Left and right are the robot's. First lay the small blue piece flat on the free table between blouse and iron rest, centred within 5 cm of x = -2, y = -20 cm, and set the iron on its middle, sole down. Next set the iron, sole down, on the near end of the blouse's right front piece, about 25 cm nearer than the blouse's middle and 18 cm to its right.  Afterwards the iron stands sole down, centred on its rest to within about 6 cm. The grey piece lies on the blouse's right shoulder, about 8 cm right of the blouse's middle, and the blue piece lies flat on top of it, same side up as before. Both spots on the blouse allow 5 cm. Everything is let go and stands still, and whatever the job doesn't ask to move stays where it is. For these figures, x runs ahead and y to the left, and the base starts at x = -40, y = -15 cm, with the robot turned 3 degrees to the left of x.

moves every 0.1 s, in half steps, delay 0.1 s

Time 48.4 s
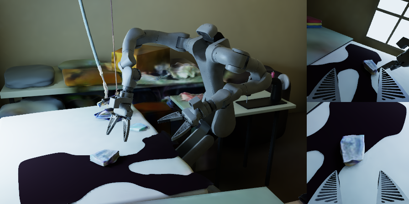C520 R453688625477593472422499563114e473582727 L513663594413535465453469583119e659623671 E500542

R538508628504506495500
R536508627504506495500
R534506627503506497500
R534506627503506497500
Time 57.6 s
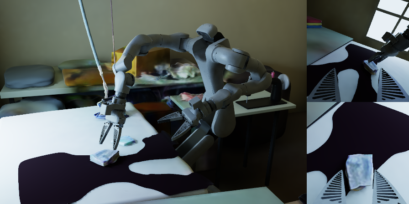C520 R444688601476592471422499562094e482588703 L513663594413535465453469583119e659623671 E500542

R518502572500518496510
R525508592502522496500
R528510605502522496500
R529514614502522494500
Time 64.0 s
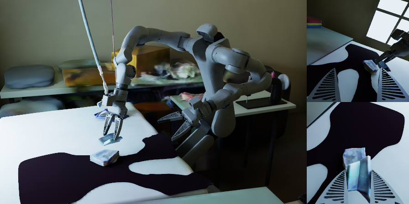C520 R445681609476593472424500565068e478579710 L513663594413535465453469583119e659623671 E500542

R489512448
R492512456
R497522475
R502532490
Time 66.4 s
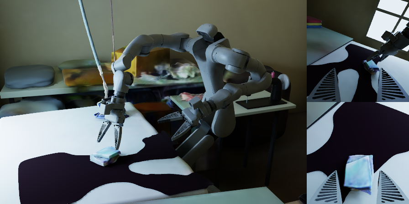C520 R444685600477593471421500562115e484587700 L513663594413535465453469583119e659623671 E500542

R539422548
R536432549e468454573
R527444539e478466558
R517472522
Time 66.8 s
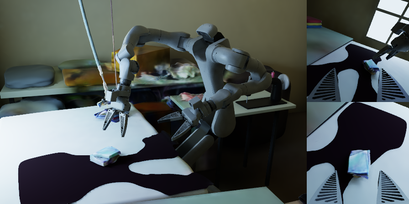C520 R451673608477593471421500562115e478577711 L513663594413535465453469583119e659623671 E500542

R503486503
R499494497
R501496498
R501496498
R501496498
hold
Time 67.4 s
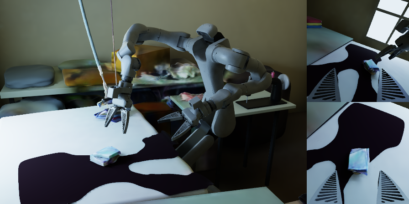C520 R452670610477593471421500562115e477575715 L513663594413535465453469583119e659623671 E500542

hold
hold
hold
hold
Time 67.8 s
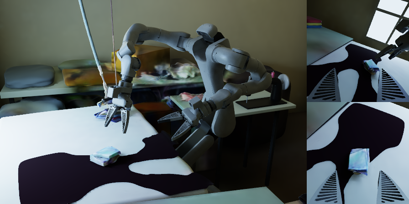C520 R452670610477593471421500562115e477575715 L513663594413535465453469583119e659623671 E500542

hold
hold
hold
hold
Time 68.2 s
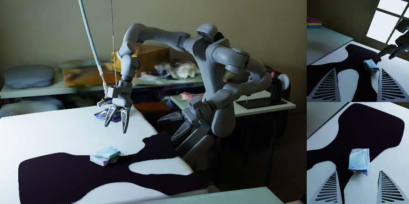C520 R452670610477593470421500562115e477575715 L513663594413535465453469583119e659623671 E500542

hold
hold
hold
hold
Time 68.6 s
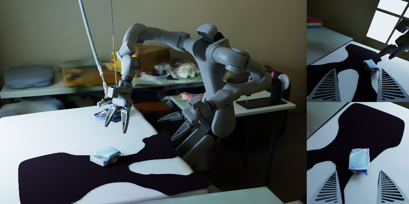C520 R452670610477593470421500562115e477575715 L513663594413535465453469583119e659623671 E500542

done
